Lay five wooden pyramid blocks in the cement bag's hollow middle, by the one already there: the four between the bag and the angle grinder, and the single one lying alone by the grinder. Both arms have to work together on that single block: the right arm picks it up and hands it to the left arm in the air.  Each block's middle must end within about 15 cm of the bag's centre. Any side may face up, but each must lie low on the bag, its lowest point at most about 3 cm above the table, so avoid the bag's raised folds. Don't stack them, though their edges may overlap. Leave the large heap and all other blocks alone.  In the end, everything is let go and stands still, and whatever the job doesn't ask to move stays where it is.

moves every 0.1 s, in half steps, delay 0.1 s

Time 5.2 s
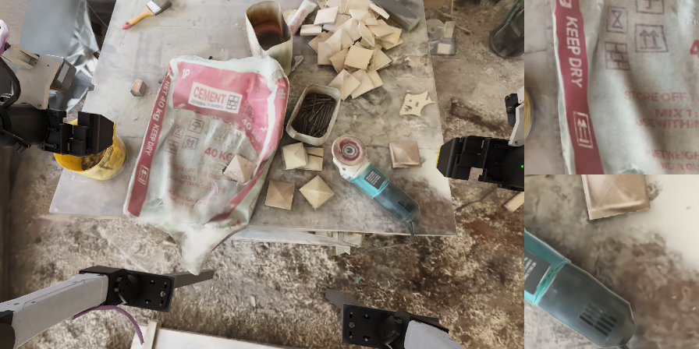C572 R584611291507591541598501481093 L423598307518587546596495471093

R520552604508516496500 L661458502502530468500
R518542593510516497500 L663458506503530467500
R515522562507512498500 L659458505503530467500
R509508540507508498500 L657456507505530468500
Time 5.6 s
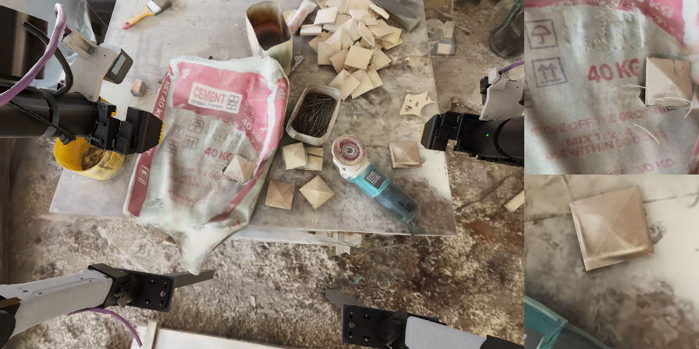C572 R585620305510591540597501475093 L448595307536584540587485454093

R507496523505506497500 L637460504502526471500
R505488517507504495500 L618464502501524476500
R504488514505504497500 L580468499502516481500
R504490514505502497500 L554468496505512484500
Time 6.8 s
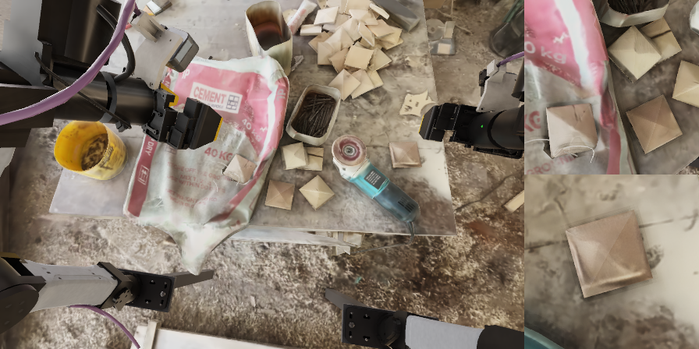C572 R586620308512590543596500473093 L470589306552579534577475441093

L509496502
hold
hold
L499504502
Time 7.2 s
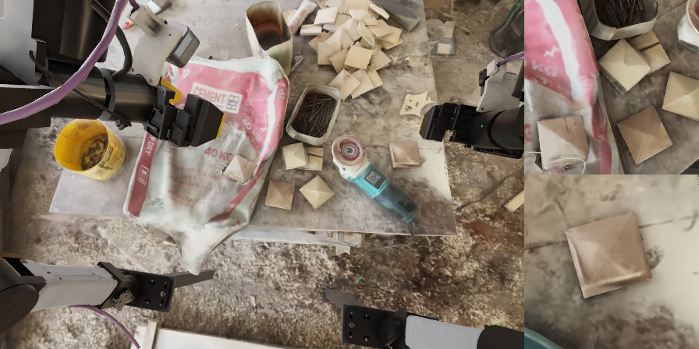C572 R586620308512590543596500473093 L471588306553577535576474441093

L497504500
L497504500
L497504500
L497504500
L497504500
L497504500
L497504500
L498504499
L497504500
L498504499
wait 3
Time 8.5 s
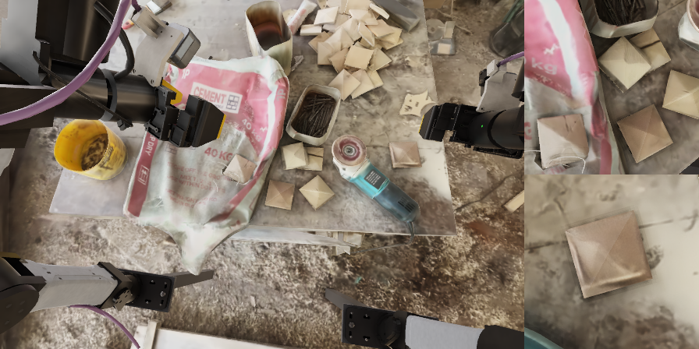C572 R586620308512590543596500473093 L471589306553578534576474441093

hold
R498518506500516503500 L506508492506500502500
R496536512499530504500 L514520486510500503500
R492562519500556510500 L539552477513504506500
R491586524500578516500 L558564475520508503500
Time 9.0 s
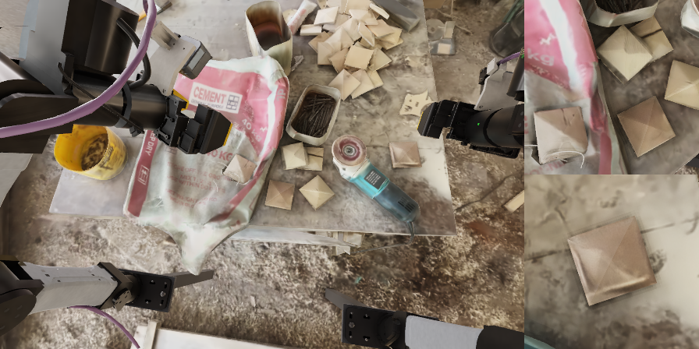C572 R585622309515589543593502464093 L474597304551580531575476439093

R495602529501600518500 L577582479520508503500
R498604534505612519500 L590594489523508503500
R502594537508618519500 L599606497522508505500
R503586535511622519500 L602618499521506506500
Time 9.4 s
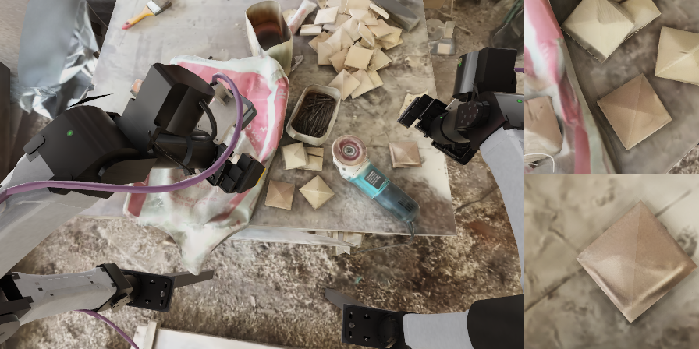C572 R581637315523592533566510426093 L487617295548583528569483430093

R503574525508612516500 L607620500519506505500
R504558524507602513500 L604624498519506505500
R506538515508580509500 L605608496522506502500
R510530503505562507500 L609594497524506499500
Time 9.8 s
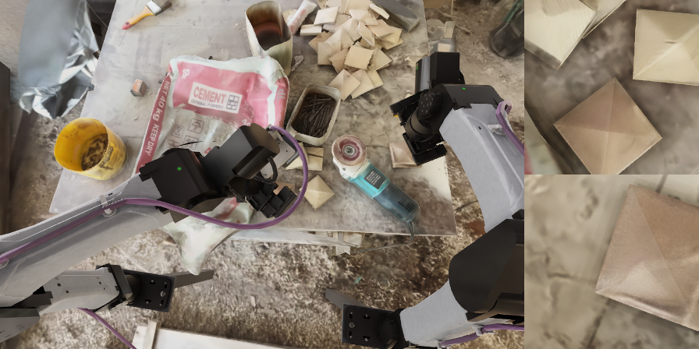C572 R580649322528593524523517404093 L502640290545585527564490424093

R509520489499540502500 L602580496521508496500
R507512488496524499500 L587576492515508497500
R507506488494514498500 L560560499511504499500
R506506487492508497500 L539546503509502502500
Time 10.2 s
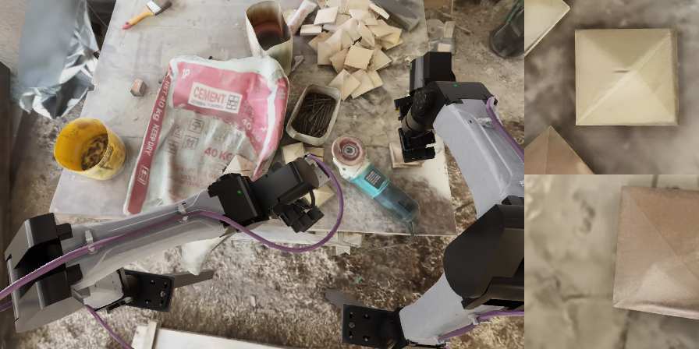C572 R580651322529593522507521402093 L516655287547584528558494419093

R505508484490506497500 L522524507507500501500
R505510484490504497500 L513508510507498501500
R504508485490502497500 L508500509507498501500
R502506484491502498500 L507500508507498501500
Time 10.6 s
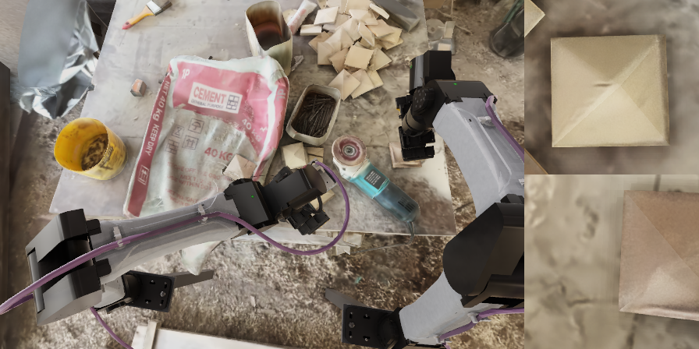C572 R581651322531593521505520402093 L518657287548583528558494418093

R501504488494500498500 L505502507506498502500
R501502493 L505502507506498502500
R498500496 L503502505506498502500
R500500497 L505500504
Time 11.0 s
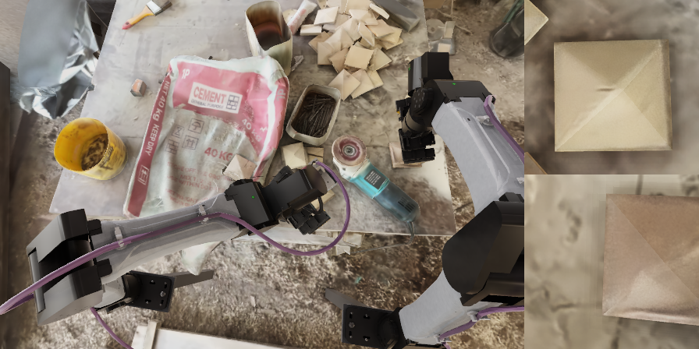C572 R581651321531593518505518402093 L518658287547583530558496419093

L505496504
L503494502
L503494502
L503494502
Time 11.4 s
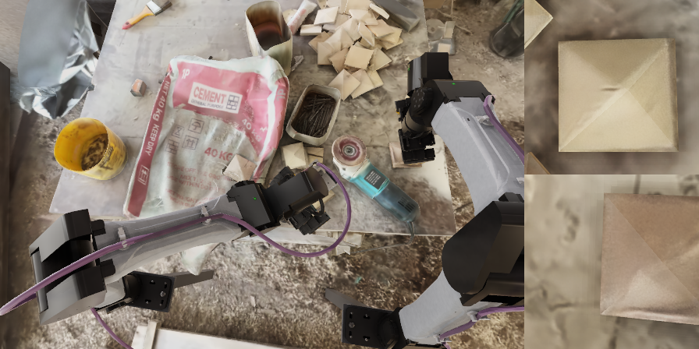C572 R581651321531593518505517402093 L518658287546583531559498419093

L504494501
L504496501
hold
hold
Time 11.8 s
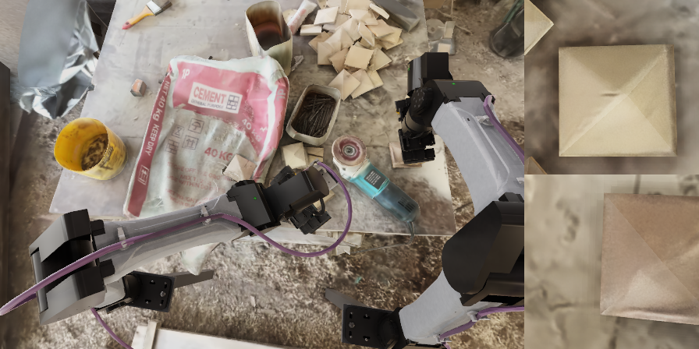C572 R581651321531593518505517402093 L519657288547583531559498419093

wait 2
R519510505500504500500
R538520510500508500500
R543548506493510502500
R545574505486510502500
R529582502483506502500
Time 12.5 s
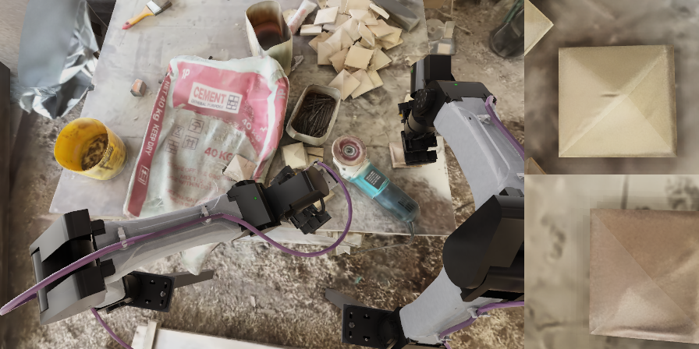C572 R585657319532594512501512401093 L519658288547583531559498419093

R513572506486502502500
R507546511493500502500
R507530513499500502500
R506514518
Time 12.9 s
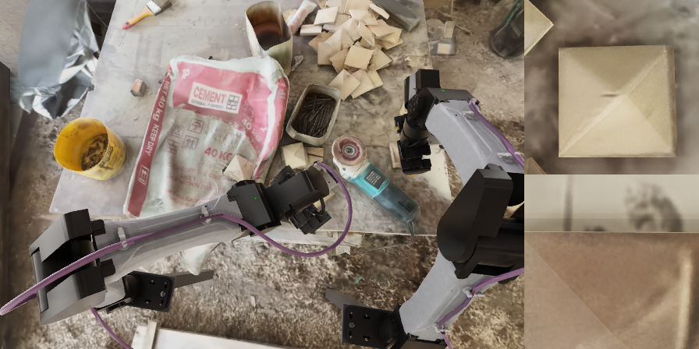C572 R586668317531595502500502400093 L519658288547583531559498419093

R506506518
R506504518 L515516510
R506504518 L531530519
R506504518 L541562525496500505500
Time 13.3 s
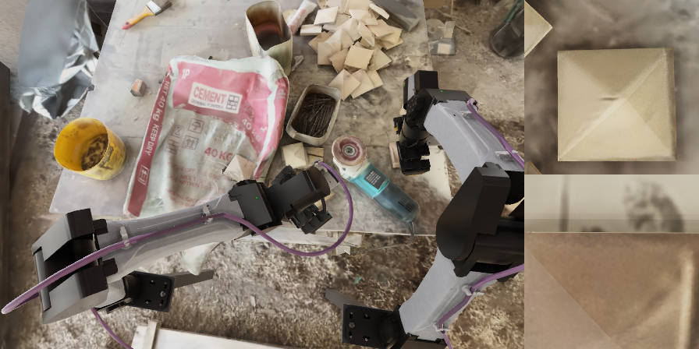C572 R586668318531595502500502400093 L521659289547583531559498419093

R506504518 L540584527495500509500
R505522509500500500500 L530584524495500509500
R504538501493500502500 L524574519497500508500
R502546494490500503500 L510560510497500508500
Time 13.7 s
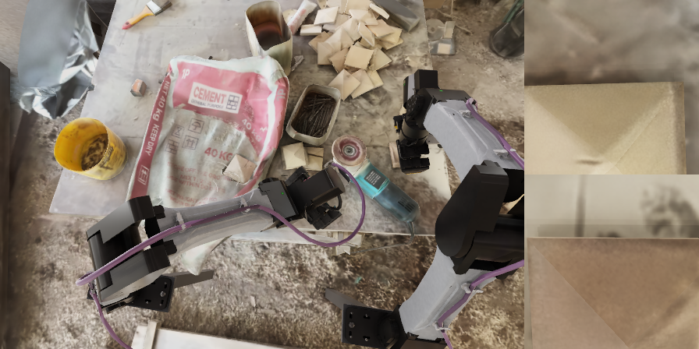C572 R586670319531595503500503400093 L527674291541586529558499419093

R501546493490500503500 L504550508495500506500
R498526496 L496532505
R498512499 L490528500496500505500
R500510497 L487528497495500506500
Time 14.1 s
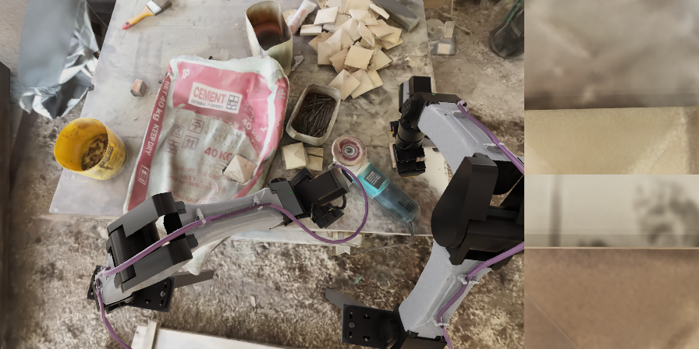C572 R587675318530595499500499400093 L529677293541586530559500419093

R498510499 L485528496495500506500
R498510499 L484528498495500506500
R498510499 L484526498495500506500
R498510499499500502460 L485526496495500506460
R500510497499500502460 L485526496495500506460
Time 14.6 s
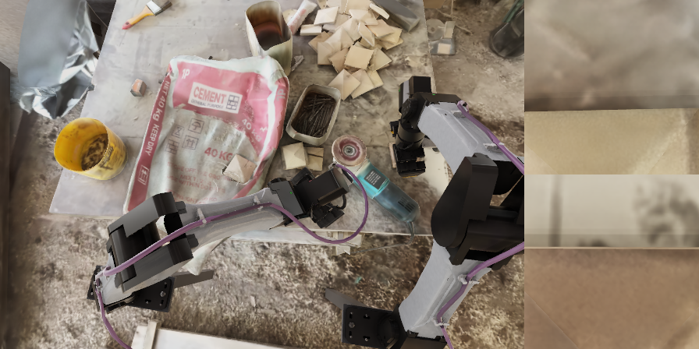C572 R587675318531595499500499400074 L529677294541586531559501419074

R498510496497500500460 L485526490492500507460
R497510495497500500460 L480532484490500510460
R497510495497500500460 L478534483490500510460
R497510495 L472540481489500514475
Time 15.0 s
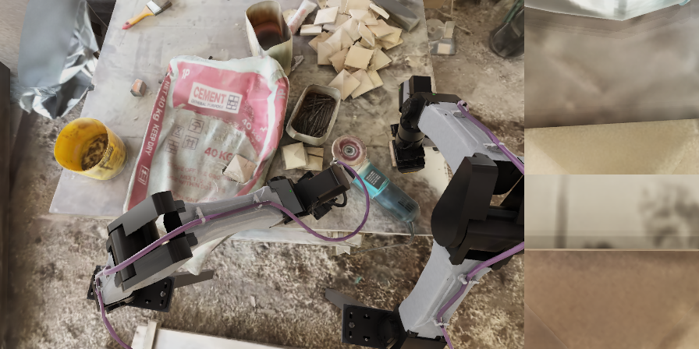C572 R587675319531595500500499400074 L532674295546583532558499419008

R497510495 L465544480489500517492
R497510495 L462544483491498518500
R497510495 L464542484491498518500
R498510493 L464542484492498517500
R498460499504500501490 L467496484493498512500
R499410502513500500490 L468450485495498506500
R480368510526502513490 L451418497497494500500
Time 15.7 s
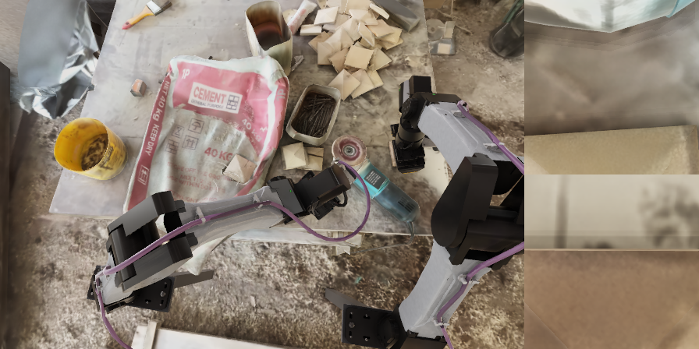C572 R587675319531595500500499400074 L532674295546583532558498419000

R459326516540504524490 L437388509501490496500
R426296523550506547490 L405384537501482493500
R396294522550506565490 L387384566501472488500
R372314514544504583490 L372400582500468490500
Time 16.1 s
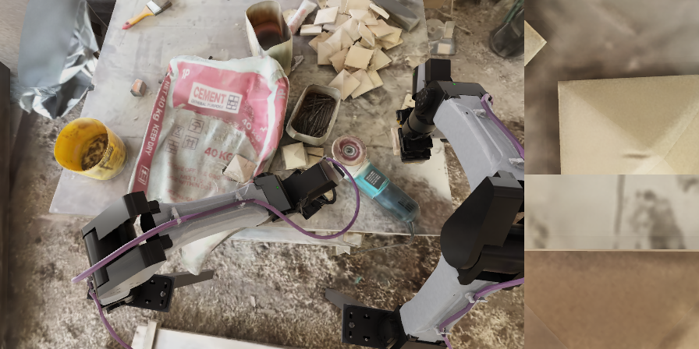C572 R580654324515597519498519402074 L519668297541586531563498422000

R358334503535500594490 L368416584501470493500
R346340498526494602490 L370428578501472493500
R340332499527488605490 L371434574501472496500
R335334503520484607490 L371432574504474495500
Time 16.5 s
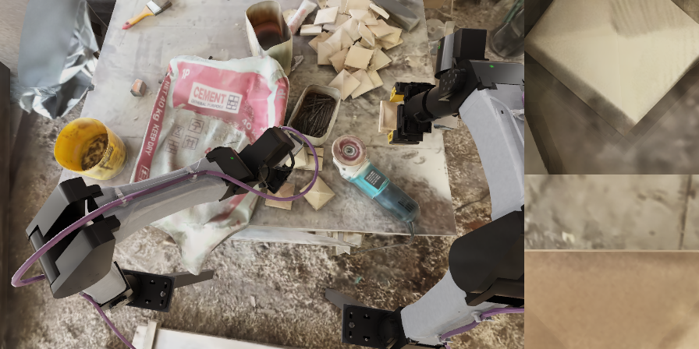C572 R562637328474591533489531406074 L496665311533588535577496436000

R331346502513478610490 L372430575505474497500
R336338508514472605490 L373426578507474498500
R341340515516466602490 L373422581510474497500
R354360507509464591490 L373446581506474502500
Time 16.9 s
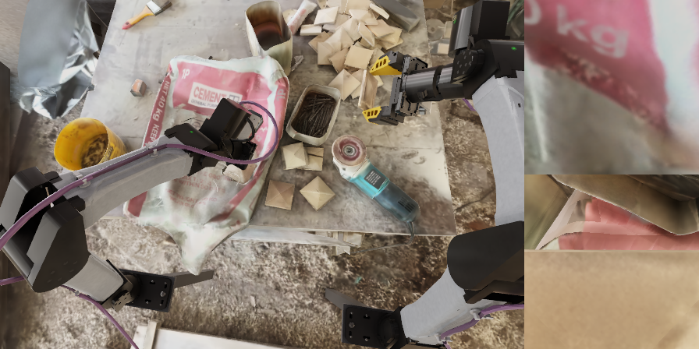C572 R543618333434566536482533407074 L473663325524589538587497451000

R373370499507464582490 L373466581505474504500
R411394494505472562490 L403494571509480502500
R439414490504480547490 L435522563514486498500
R463434486502486532490 L474542543514496498500
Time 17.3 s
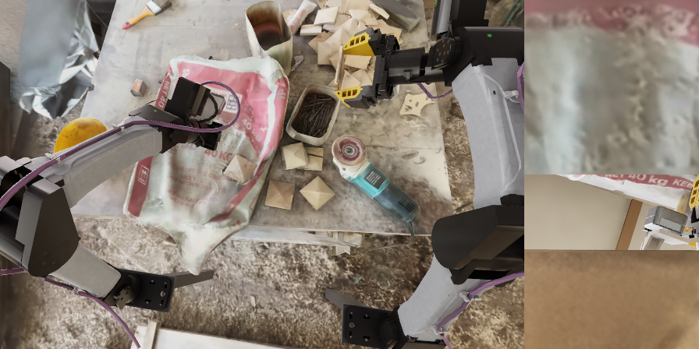C572 R530608336414543528484528406074 L453667336515591539594499466000

R473444486503490522490 L495546529515500497500
R477452487505490517490 L508518529518502494500
R479456488506492515490 L514490537522502492500
R500500500500500500490 L500500500500500500500
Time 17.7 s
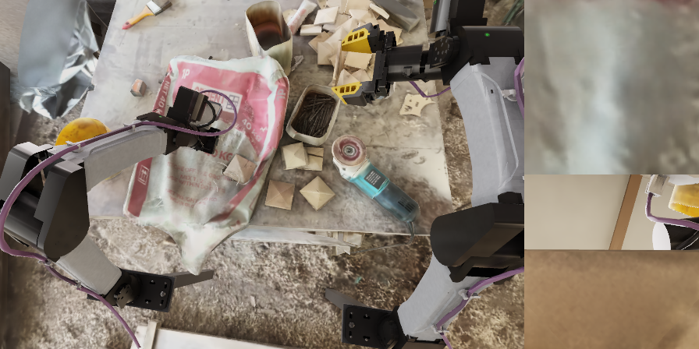C572 R529607336412540527483527405074 L452675336514592538594499466000

R500500500 L500500500500500500500
L497500490
L496500492
R498492496 L496500492
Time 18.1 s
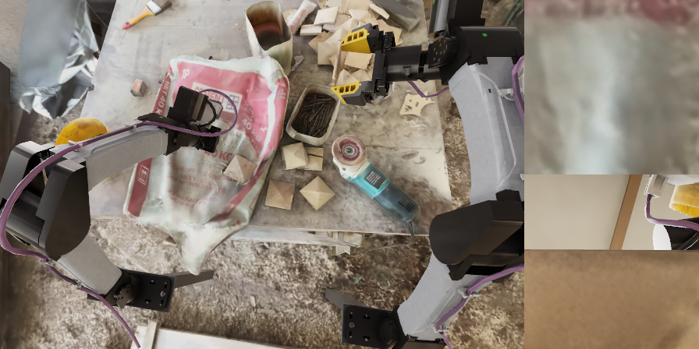C572 R529608336412540527483526405074 L452675337515591539594499466000

R499490494 L496500492
R499490494 L496500492
R499490494 L496500492
R499490494 L496500492
R498490496 L497498495
R498492496 L497498495
R499492494 L498498496
R498492496 L498498496
R498492496 L498498496
R490468487505496507490 L502470501504500498500
R479444478507492513490 L504442508512500494500
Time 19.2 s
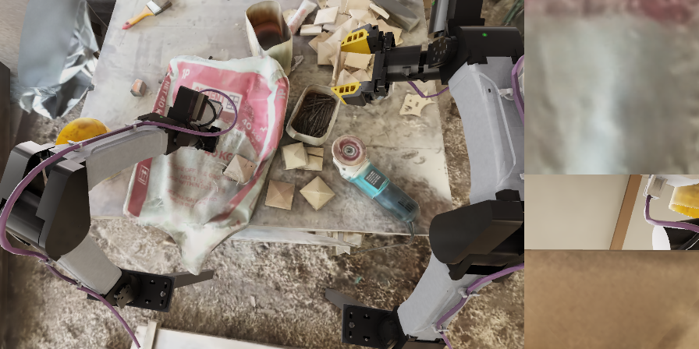C572 R529608336412540526483526405074 L452675336515591539594499466000

R479446478507492513490 L531414496521506489500
R480446480509492512490 L560388486530510485500
R484452482508494509490 L597386464534520483540
R488456486508494509490 L623400447534526483540
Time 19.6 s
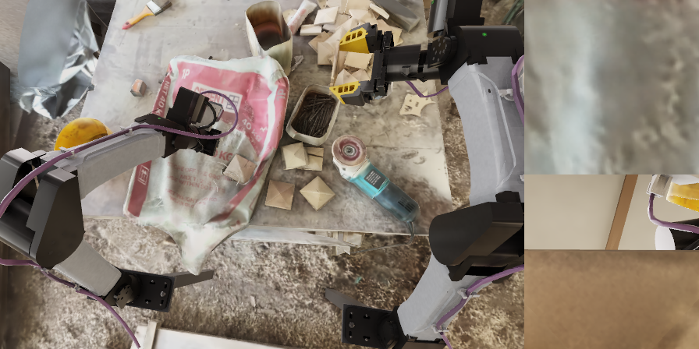C572 R528606335411538525484526405074 L458669331518590539592499460015

R488460486507494508490 L629426433527526485540
R488460486507496508490 L627440432522524485540
R490468487505496507490 L628440441522522485540
R493480489503498505490 L633436444522522482526
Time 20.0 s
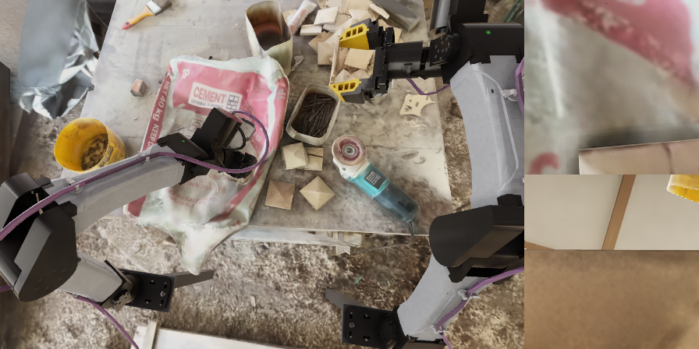C572 R527602334410535525485528405074 L479667314528589535581498442082

R497496498 L632444439521522483511
R500510503 L632454436517522485500
R502518507 L629460433513524487500
R502516507 L624466433511524489500
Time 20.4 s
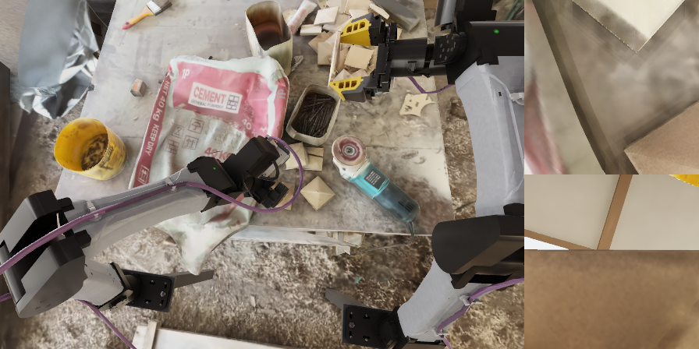C572 R526600333409534525485529405074 L498665298535589530569497428092

R502510507 L612462445513520487500
R501508506 L606454459514516483500
R502508504 L582446483513508480500
R502508504 L562444498513502480500
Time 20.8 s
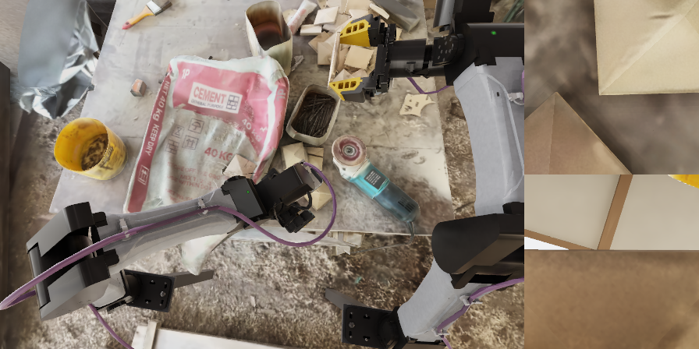C572 R526600333409533525485530406074 L512665286539589525558497419092

R500508503 L543450511512498481500
R500506503 L534454514512496481500
R502506501 L532458518514496483500
R502506501 L532458518514496483500
